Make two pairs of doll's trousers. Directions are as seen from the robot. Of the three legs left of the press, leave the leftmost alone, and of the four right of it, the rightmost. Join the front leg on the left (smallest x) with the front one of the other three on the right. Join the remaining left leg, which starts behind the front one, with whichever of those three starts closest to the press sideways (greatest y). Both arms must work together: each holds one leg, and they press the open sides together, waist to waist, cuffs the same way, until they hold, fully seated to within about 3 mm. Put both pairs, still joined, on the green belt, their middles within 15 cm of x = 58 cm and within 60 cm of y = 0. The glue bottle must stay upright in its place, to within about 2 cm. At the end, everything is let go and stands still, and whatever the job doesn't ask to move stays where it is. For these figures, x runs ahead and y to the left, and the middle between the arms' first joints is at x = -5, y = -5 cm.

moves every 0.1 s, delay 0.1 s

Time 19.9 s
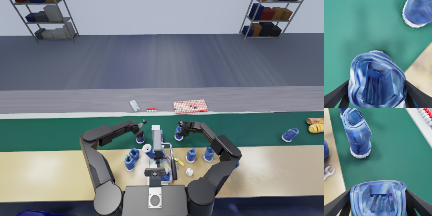C550 R532774412434571526533495594067e605718340 L452781410520597516564499423068e395696353

R497513507
R499508505
R495504501
R493503499
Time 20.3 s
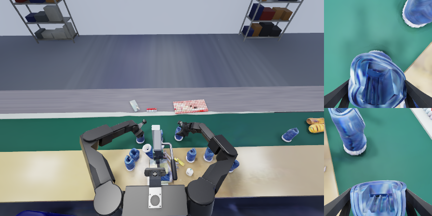C550 R533779415435571527533495594067e602721342 L452781410520597516564499423068e395696353

R492502499
R493502499
R493502499
R493502499
R494501499
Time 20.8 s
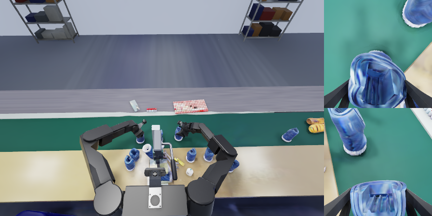C550 R532779415434571526533496594067e601721343 L452781410520597516564499423068e395696353

R497501499
hold
hold
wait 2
R500499500500499500528 L500500500500500500527
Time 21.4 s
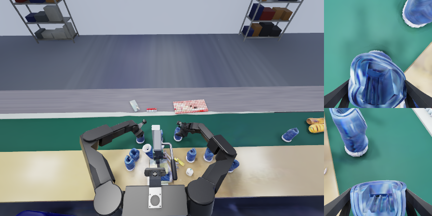C550 R531780415434570526533496594067e601722343 L452781410520597516564499423068e395696353

R500499500500499500528 L500500500500500500527
R501499502500500500524 L500500500500500500523
R500499502500500500506 L500500500500500500505
hold
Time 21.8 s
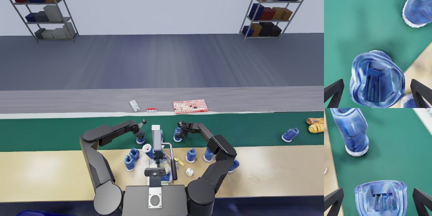C550 R531780415434570525532497595093e601722343 L452781410520597516564499423093e395696353

hold
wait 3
L501500500505503494500
R500499500500500501500 L501500501509505488500
R499499501502501506500 L496503497513506480500
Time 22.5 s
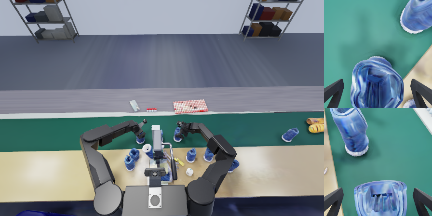C550 R531780415433570525532497595093e601722343 L455781412527594522561501421093e394697352

R500500501504502510500 L489505496517507473500
R502505499506503517500 L488506492516509467500
R503510496507503522500 L490506495517510465500
R509513496506504521500 L486506504515507469500
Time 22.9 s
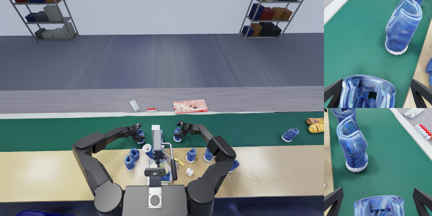C550 R527777416420551531533495594093e601725341 L458780409570563535545500411093e384706345

R510509498506505520500 L482507508511504473500e499536493
R508506500505504515500 L484505509507501482500e503527496
R506507499503503509500 L490505509504499488500
R502505499501502504500 L499500504503502494500
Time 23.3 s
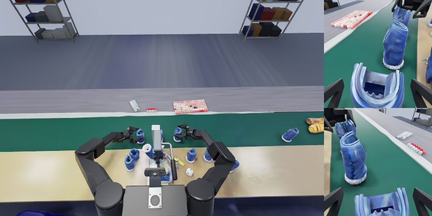C550 R529779415411524538538496592093e602733337 L453781410590525536537499407093e383718342

R499504498 L500500505
R500503498 L499500502
R499503498
R500503498
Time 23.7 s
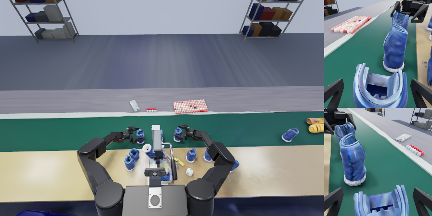C550 R529779415411523538538496592093e602733337 L454781411590524536537500407093e384719343

R500503498
R500503498
R500502498
hold
hold
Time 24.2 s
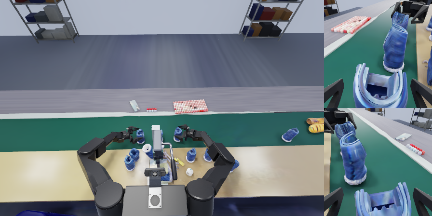C550 R529780415411523538539497592093e601734337 L454781411590524536537500407093e384719343

hold
R505498503500496500500 L500498499500504500500
R509495506499493500500 L499498497500509500500
R510494514 L498499503501505501500
R507494512 L498497509
R502500502 L498496506
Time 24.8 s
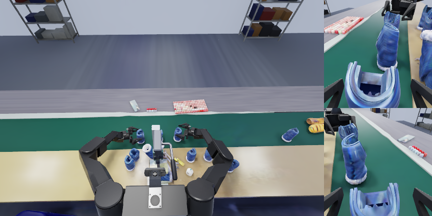C550 R531778417408523533534497594093e599732340 L454782409593523528529498404093e386720345

R501502500 L498497505
R501502500 L499497505
L501497503
L501498501
